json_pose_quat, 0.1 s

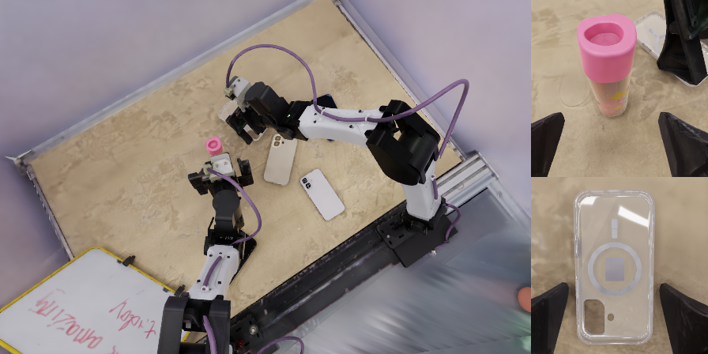R 497 -76 24, 65 28 -71, 38 -93 -3, 90. L 406 64 76, 91 -29 -31, -30 -95 0, 90. Camera 185 62 837, 17 -11 -98, -54 -84 0
{"right": {"position": [0.497, -0.076, 0.024], "rotation": [0.086, -0.907, -0.172, -0.374], "gripper": 0.090}, "left": {"position": [0.406, 0.064, 0.076], "rotation": [0.089, 0.801, -0.124, 0.579], "gripper": 0.090}}

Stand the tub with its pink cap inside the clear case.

{"right": {"position": [0.497, -0.076, 0.049], "rotation": [0.085, -0.907, -0.168, -0.376]}, "left": {"position": [0.440, 0.054, 0.069], "rotation": [0.094, 0.790, -0.122, 0.594]}}
